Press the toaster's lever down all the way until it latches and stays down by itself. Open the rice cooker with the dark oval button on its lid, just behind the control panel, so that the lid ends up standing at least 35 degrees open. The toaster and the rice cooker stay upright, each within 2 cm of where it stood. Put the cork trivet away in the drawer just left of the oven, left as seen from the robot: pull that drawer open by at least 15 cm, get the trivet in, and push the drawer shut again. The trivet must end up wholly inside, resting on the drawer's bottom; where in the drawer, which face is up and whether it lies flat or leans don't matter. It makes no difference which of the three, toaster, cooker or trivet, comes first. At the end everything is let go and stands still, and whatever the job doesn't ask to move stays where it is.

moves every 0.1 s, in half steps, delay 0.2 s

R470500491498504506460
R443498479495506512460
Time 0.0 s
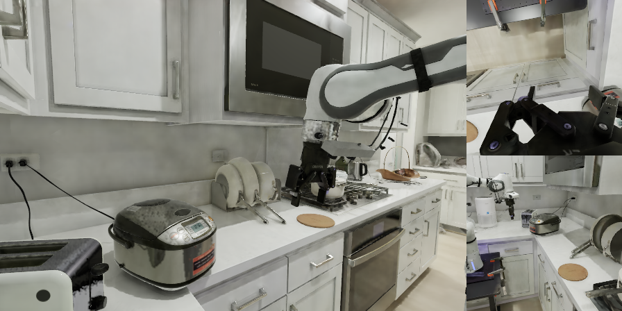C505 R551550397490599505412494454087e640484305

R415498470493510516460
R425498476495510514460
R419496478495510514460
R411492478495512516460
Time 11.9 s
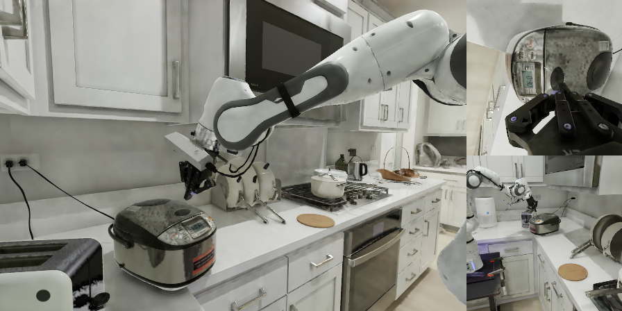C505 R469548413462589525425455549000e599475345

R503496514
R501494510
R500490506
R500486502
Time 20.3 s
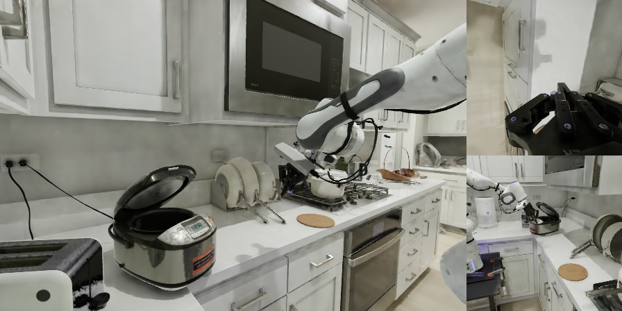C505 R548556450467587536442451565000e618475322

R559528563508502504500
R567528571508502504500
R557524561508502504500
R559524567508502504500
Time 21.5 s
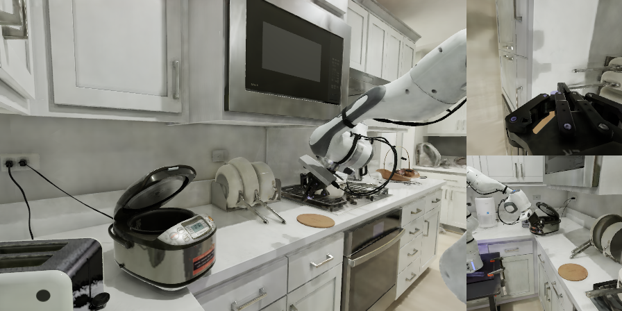C505 R573567472465585539445448566000e617473339

R562526573508504502500
R570528580508504502500
R561524569508504500500
R565526571508504500500
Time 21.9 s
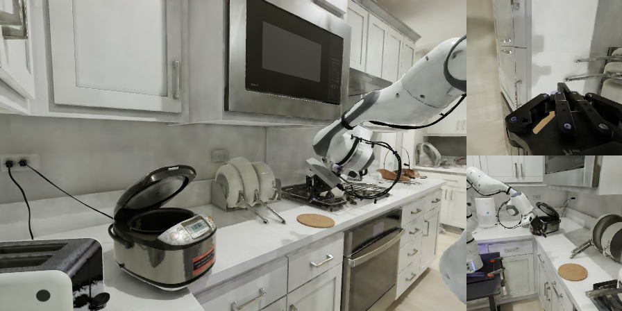C505 R581570480464585540447447566000e617474346

R567526571508504500500
R574528578508504500500
R565524565506504498500
R567526567506504498500
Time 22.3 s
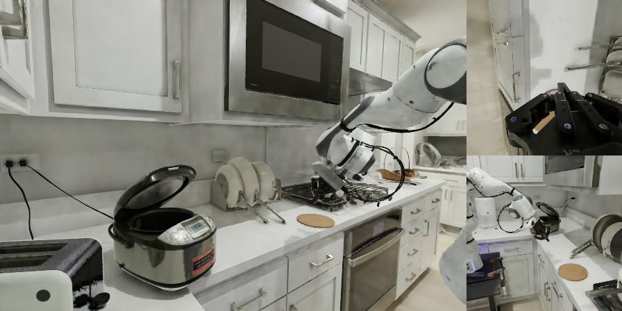C505 R589573488464584541449445566000e616475353

R567528567
R573528572506502502500
R565524561
R561524557
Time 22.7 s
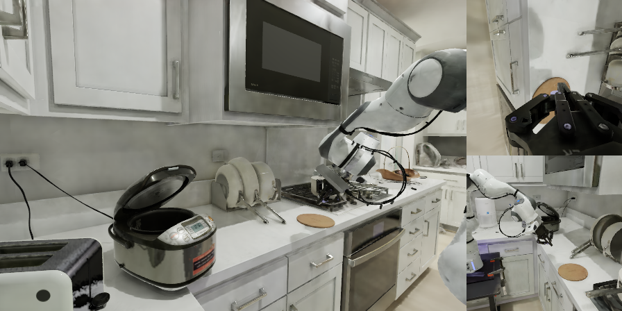C505 R597577496465583543450444566000e615477361

R554520551
R548516546504502500500
R544514542
R538512536
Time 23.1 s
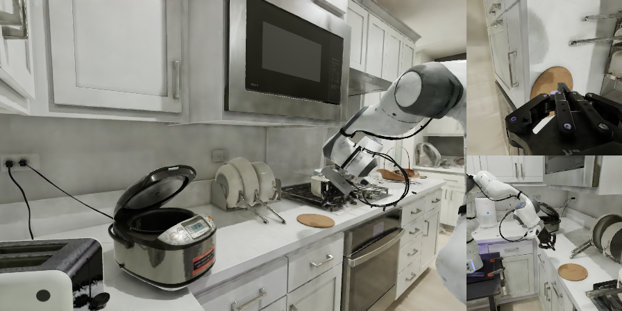C505 R604580503465583544450444566000e614479368

R535512530
R533510526
R531508524
R531508522
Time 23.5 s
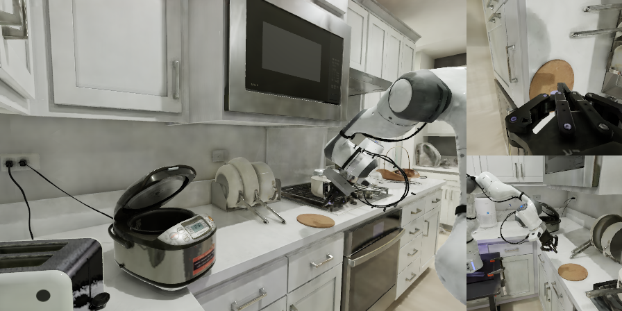C505 R608582507465583544451444566000e614481372

R531508522504502502500
R527506519
R525506515
R521504511
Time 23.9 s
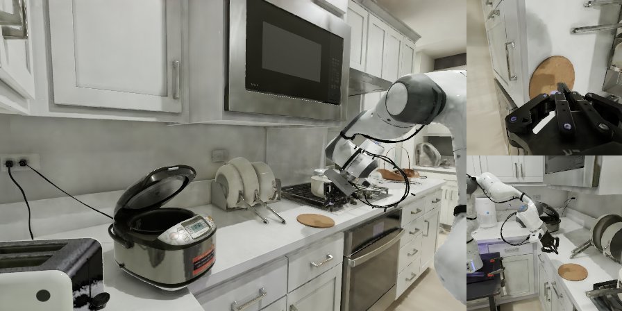C505 R610583509465583544451444567000e614482374

R518502509
R518502507
R518502507
R516502505
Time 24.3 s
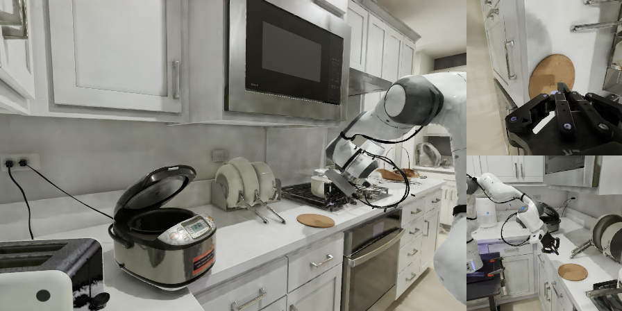C505 R610583510465582545452443567000e615482375

R512502505
R506500502
hold
hold
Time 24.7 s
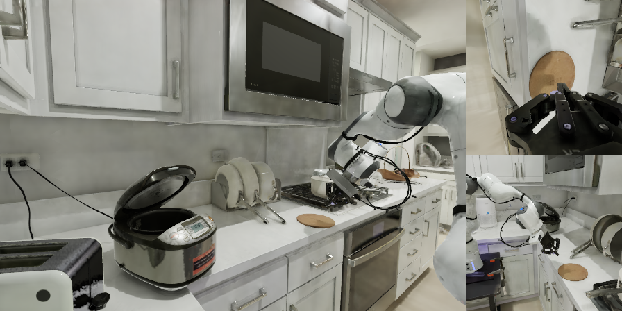C505 R612583511465582546452442566000e615483376

hold
R487510525504504500500
R473520551506508502500
R467528568508512502500
R462538584508514500500
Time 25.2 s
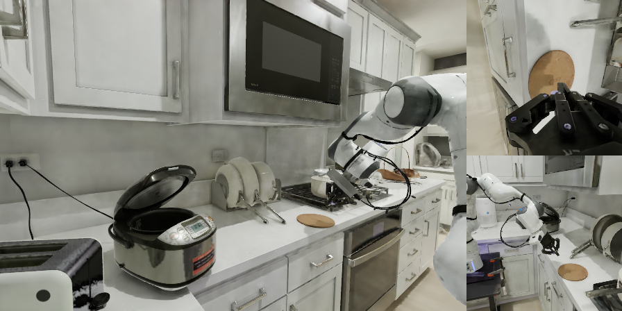C505 R612583512464581546453441566000e614483377

R461542594510516499500
R461540598510516499500
R461538600510518500500
R461536602510520500500
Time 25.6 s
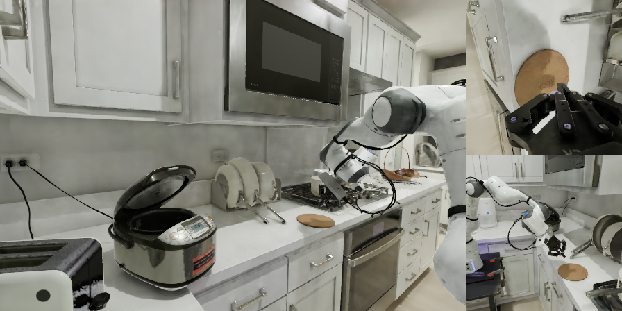C505 R606588522465579550457438566000e612488385

R463534602510522502500
R463534602510522502500
R463534604510522502500
R463532604512522503500
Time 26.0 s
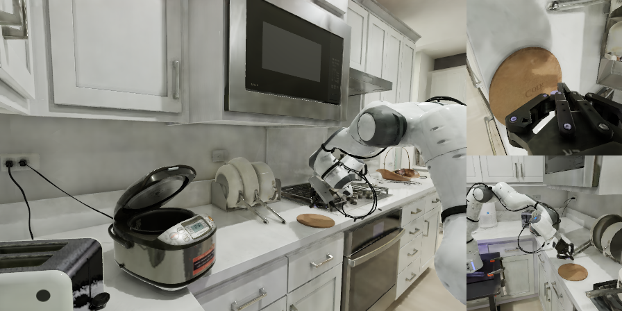C505 R600593534467576555462436566000e608496394

R461534604512520503500
R461536602512520505500
R467534592512520503500
R474540575510516502500
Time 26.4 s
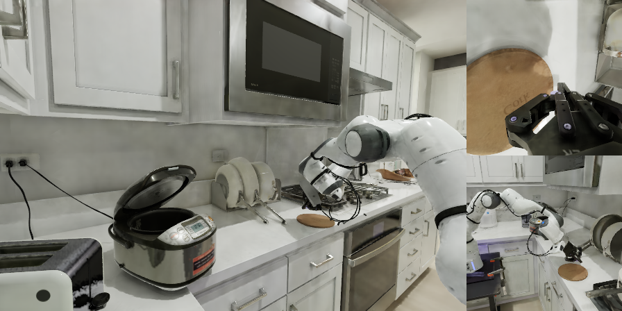C505 R595598546470574560467433566000e605507403

R481546559508512500500
R488540541506510500500
R494532532506510500500
R503518516506508502500
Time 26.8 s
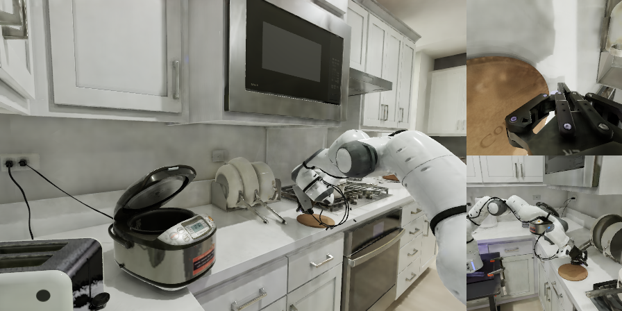C505 R590606555472573563470431566000e602517409

R510508502506508502500
R521500485502504500500
R529498471500500498500
R532500460498500496500
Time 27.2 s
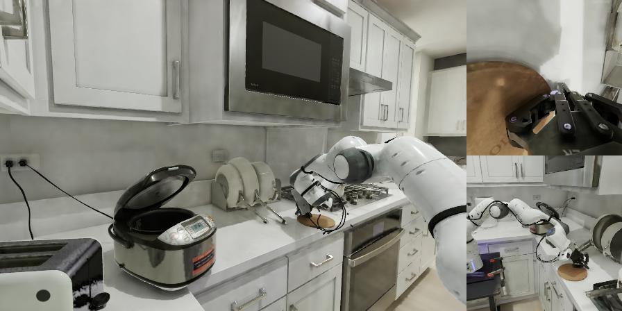C505 R590610557472572564472430566000e602521411

R524500459
R520500455494498498500
R516500453494498498500
R512500453494498498500
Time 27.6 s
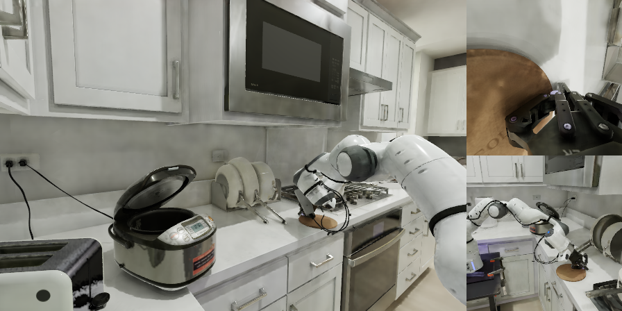C505 R594610556472571564471430565000e604520411

R512500453494498498500
R510500452494498500500
R510500452494496500500
R508500452494496500500
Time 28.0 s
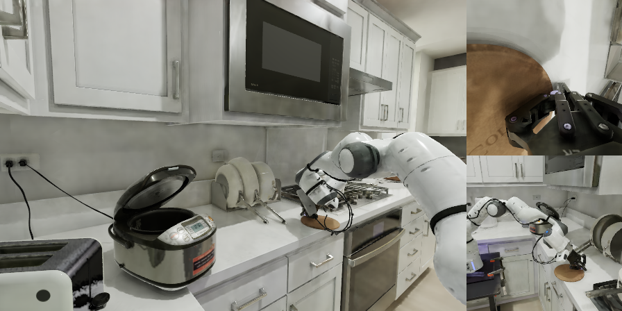C505 R597610553473573563470431566000e605517409

R506500458494496500500
R502500462
R498500468
R496500470
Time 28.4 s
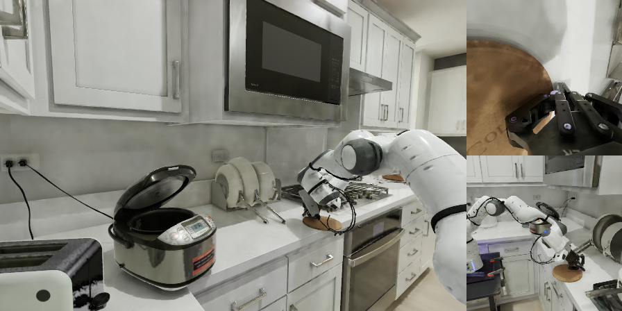C505 R598610551473573562469432566000e606515408

R495500472
R495500472
R497498474
R499500480
